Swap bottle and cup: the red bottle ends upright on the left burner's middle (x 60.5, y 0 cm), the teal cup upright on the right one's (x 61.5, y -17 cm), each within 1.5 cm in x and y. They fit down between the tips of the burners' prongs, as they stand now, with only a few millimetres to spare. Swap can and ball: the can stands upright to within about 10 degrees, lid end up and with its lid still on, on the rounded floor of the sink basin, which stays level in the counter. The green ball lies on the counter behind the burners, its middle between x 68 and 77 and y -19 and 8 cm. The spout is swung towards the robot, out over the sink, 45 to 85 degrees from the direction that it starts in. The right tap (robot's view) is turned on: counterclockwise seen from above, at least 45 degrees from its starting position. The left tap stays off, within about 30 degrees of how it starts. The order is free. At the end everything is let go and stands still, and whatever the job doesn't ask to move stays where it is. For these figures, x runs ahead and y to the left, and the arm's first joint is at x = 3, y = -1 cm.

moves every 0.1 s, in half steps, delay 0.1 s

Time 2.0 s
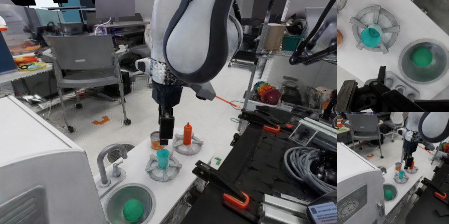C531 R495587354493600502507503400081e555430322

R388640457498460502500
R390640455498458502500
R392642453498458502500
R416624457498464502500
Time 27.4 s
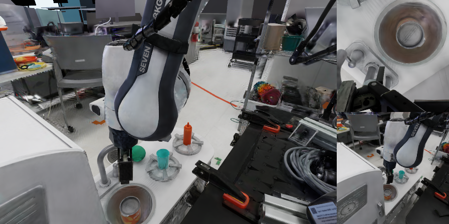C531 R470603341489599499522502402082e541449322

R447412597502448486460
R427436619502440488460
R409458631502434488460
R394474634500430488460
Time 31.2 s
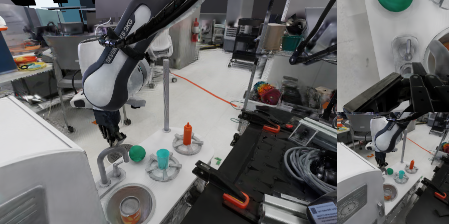C531 R456610367500600499571499429001e541471332

R540478422
R530478442
R522480463
R517482483
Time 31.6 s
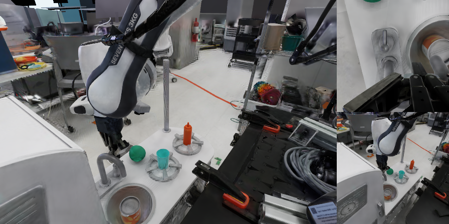C531 R460610357501600498570498429001e541465330

R513484494
R511486498
R509488495
R507492495
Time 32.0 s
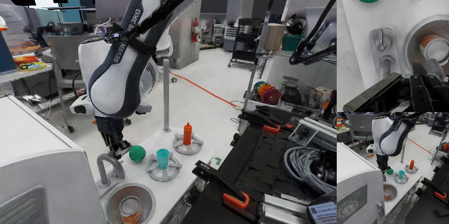C531 R461608356501600499570499428001e541462330

R505496495
hold
hold
R498502502
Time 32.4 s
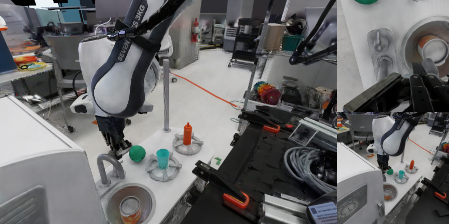C531 R462607356501600500570500428001e541460330

R496502501
R496502501
R496502501
R496502501
R496502501
R496502501
R496502499
R496502499
R490520535
R486536569
R489576577500502500500
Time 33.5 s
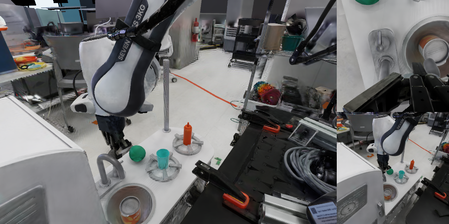C531 R462607357500600500569500428001e542462330

R496614570
R503618541
R504606515
R499582504
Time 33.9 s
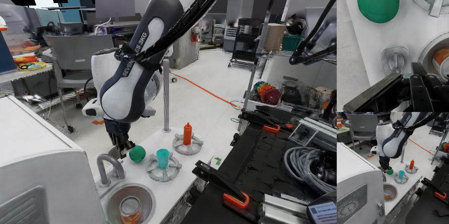C531 R463619366500600500567500426001e542473334

R494560501
R486542510502494500500
R482532513502494500500
R474524520502494500500
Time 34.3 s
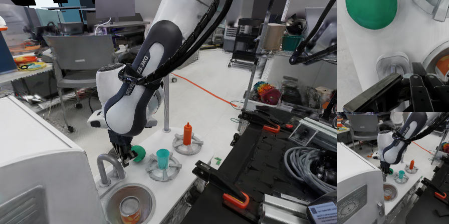C531 R463627367500600499567499426001e542482334

R472518522
R470514523
R468512523
R466512521
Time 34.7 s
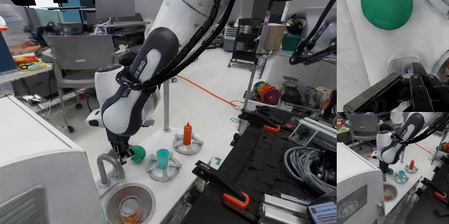C531 R460628371499600500567501426001e542486334

R466514521
R474516510
R482516501
R487516494
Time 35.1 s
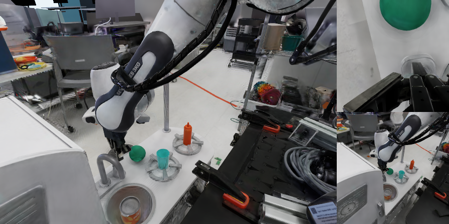C531 R456628375499600501568501426001e542491333

R492514488
R494510489
R496508487
R496506487
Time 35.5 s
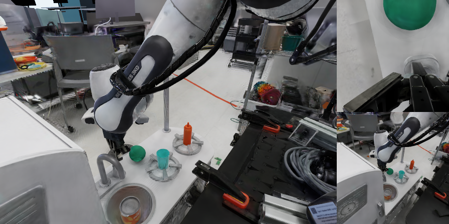C531 R456629375500600501568501427001e542493333

R497504491
R498502498
hold
R503500505
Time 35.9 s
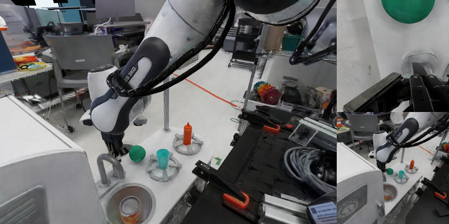C531 R455630373500600499569499428001e541495332

R503500505
R504500503
hold
hold
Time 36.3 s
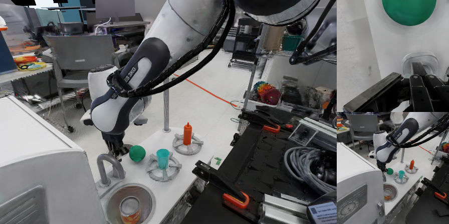C531 R455630374500600500569500428001e541495332

hold
hold
R515476496500506500540
R529452495500512500540
R559446500500538500540
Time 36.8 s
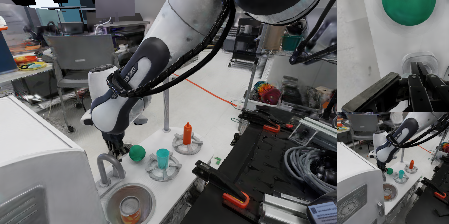C531 R455630374500600500569500427009e541494332

R586442504500562500540
R615448505498580498540
R633454502498588498540
R642458498498592500533
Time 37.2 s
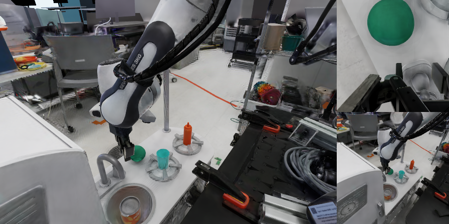C531 R463625377500600501546501411047e542483334

R643458492498592500523
R640456487498592500514
R636454485498592502505
R614456483498578502500
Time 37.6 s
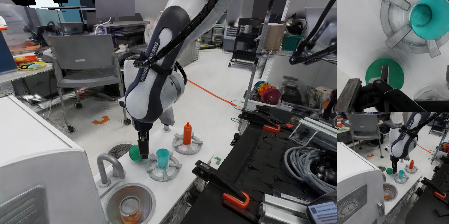C531 R482623380501600501503501400075e544471336

R594458481498566502500
R563464478498542502500
R535470475498524502500
R516476476498512502500
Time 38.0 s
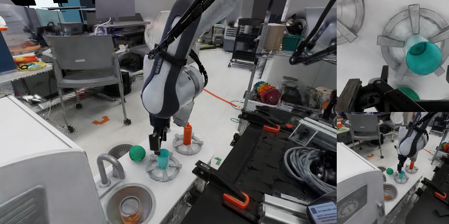C531 R495619381501600500473501404075e546463337

R508482477498508502500
R505484481500506502500
R505486481500506502500
R503488482
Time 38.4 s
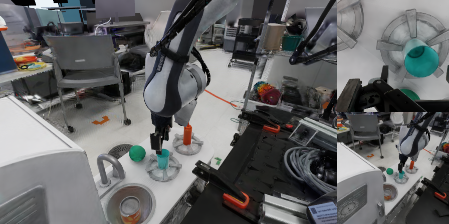C531 R496619380501600500470501405075e546461337

R500490486
R499492492
hold
hold
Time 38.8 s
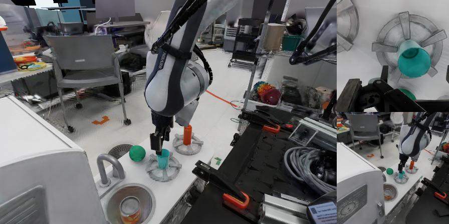C531 R496617378501600500469500405075e547459336

R499504504
R499504504
R499506504
R499504504
R499504504
R499506504
R499504504
R499504504
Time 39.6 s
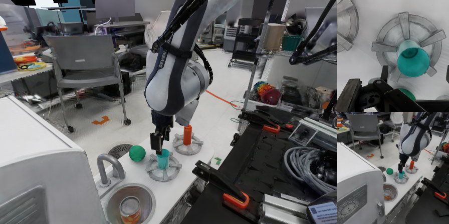C531 R496617378501600500469500405075e547459336

R495522505
R490538509
R489554506
R489562506
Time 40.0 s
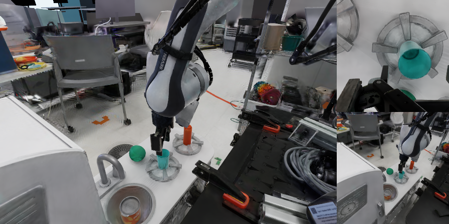C531 R496619378501600500469500405075e547461337

R494566501
R496564497
R496546499
R494530501
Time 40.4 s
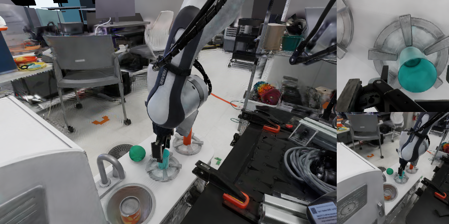C531 R497626377501600500469500405075e546467337

R491514505
R489506504
R491502505
R493502503
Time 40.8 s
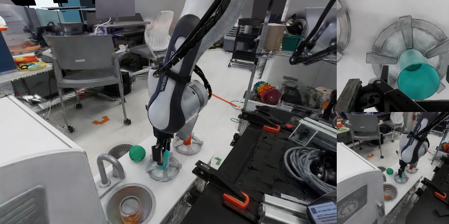C531 R497629378501600500469500405075e545469338

R496504501
R496504499
R498504498
hold
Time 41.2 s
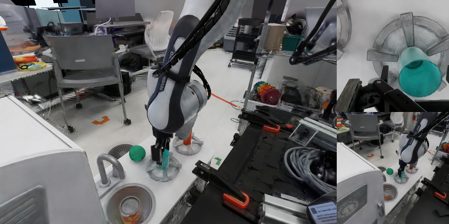C531 R496629378500600500469500405075e545470338

hold
hold
hold
hold
R500498500498500500460
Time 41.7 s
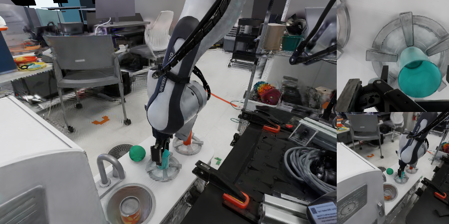C531 R496629378500600500469500405075e545470338

R502498498498500500460
R502498498498500500460
R502498498498500500460
R502498500500500500460
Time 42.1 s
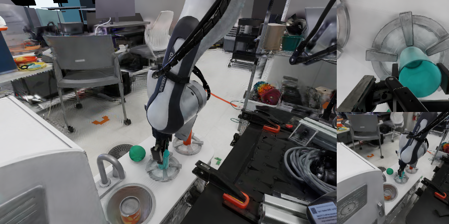C531 R496629378500600500469500405050e545470338

R502498500500500500460
R502498500500500500460
R502498500500500500460
hold
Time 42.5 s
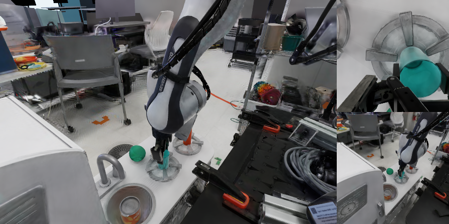C531 R496629378500600500469500405049e546469338

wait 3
R511470496
R517442493
R539426519
R559414545
R595428553
R624446549
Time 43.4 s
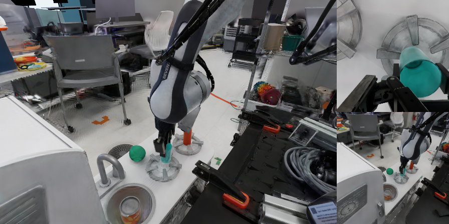C531 R501620383500600501467501406049e549463340

R627478519
R614504495498494502490
R570538479500494502490
R532562477501494504490
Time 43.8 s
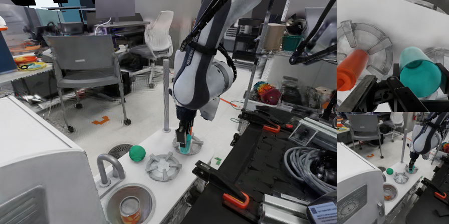C531 R518619388502600499466500406049e556458345

R505564483501494504490
R494562489503494505490
R494556497503494505490
R495550503506494503490
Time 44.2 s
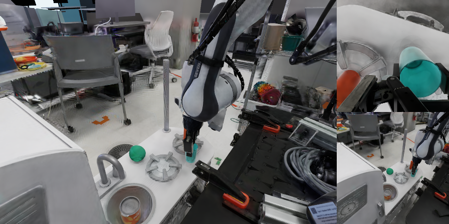C531 R522627383502600498467498406049e557462347

R493536507506494503490
R492524511506494503490
R490514512506494503490
R490508512506494503490
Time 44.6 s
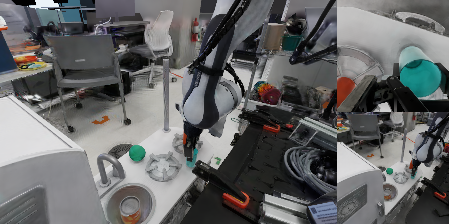C531 R523631382501600498467498406049e556466348

R492508513506494503490
R492508511504494503490
R494508509504496503490
R497508506
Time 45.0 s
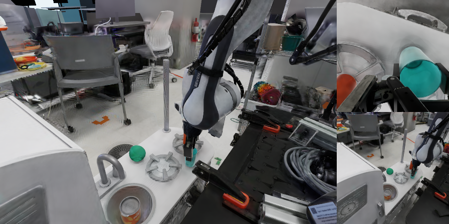C531 R522631383500600499468499405049e556467348

R499506504
hold
hold
hold
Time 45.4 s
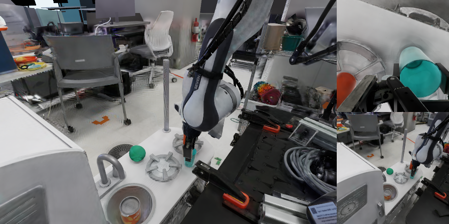C531 R521632384500600500469499405049e556468348

R502500500500500498527
R502500500500500498527
R502500500500500498527
R500500498500500500519
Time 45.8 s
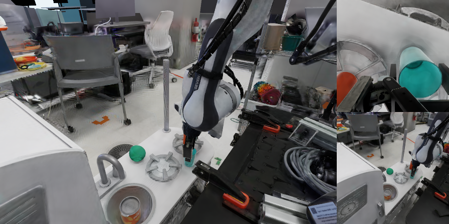C531 R522632384500600500469500405061e556468348

R500498498500500500509
hold
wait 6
R506468491
R513440482
